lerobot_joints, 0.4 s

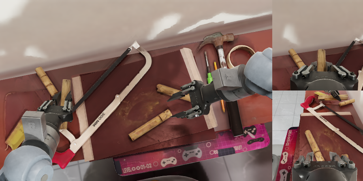R joints -38 34 -17 109 15 -24 -52, 337 -71 82, 1 65 -76, 100 -2 1, 43. L joints 70 -29 -1 -120 -65 19 -28, 435 215 78, 72 -22 -65, -24 -97 7, 23. Camera 137 66 1002, 28 -5 -96, -18 -98 0
{"right_j1.pos": -38.4, "right_j2.pos": 34.1, "right_j3.pos": -17.1, "right_j4.pos": 109.4, "right_j5.pos": 14.5, "right_j6.pos": -23.9, "right_j7.pos": -52.0, "right_grip.pos": 42, "left_j1.pos": 70.5, "left_j2.pos": -29.2, "left_j3.pos": -1.2, "left_j4.pos": -120.5, "left_j5.pos": -64.9, "left_j6.pos": 19.1, "left_j7.pos": -27.8, "left_grip.pos": 23}

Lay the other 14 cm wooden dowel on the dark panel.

{"right_j1.pos": -44.4, "right_j2.pos": 30.2, "right_j3.pos": -12.9, "right_j4.pos": 111.3, "right_j5.pos": 19.3, "right_j6.pos": -25.3, "right_j7.pos": -44.6, "right_grip.pos": 43, "left_j1.pos": 65.4, "left_j2.pos": -29.5, "left_j3.pos": 5.1, "left_j4.pos": -120.9, "left_j5.pos": -55.0, "left_j6.pos": 22.3, "left_j7.pos": -17.7, "left_grip.pos": 12}
